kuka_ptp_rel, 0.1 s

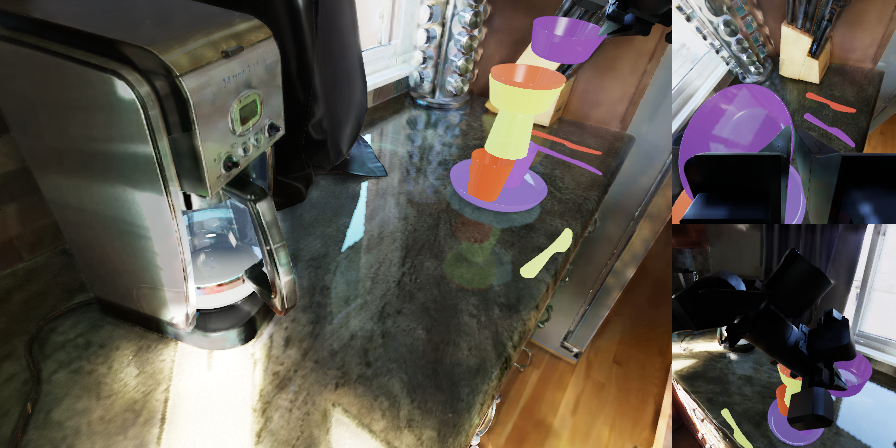R joints -43 102 122 -61 2 24, 335 -319 287, 53 -54 -65, -83 -47 -29, 1. Camera 188 545 427, 52 -60 -60, -75 -66 2

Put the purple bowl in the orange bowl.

PTP_REL {A1 0.27, A2 -0.02, A3 0.17, A4 -0.30, A5 0.03, A6 0.04}
GRIP(0.0)
